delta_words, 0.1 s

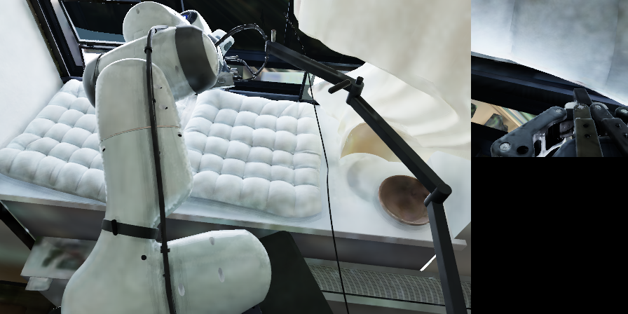R -29 794 971, 29 90 31, -96 27 11, 0. Camera 849, 0 77 64, 100 0 0

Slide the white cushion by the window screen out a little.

R left 13 down 6 near 29 tipnear 1 cw 1 close 1
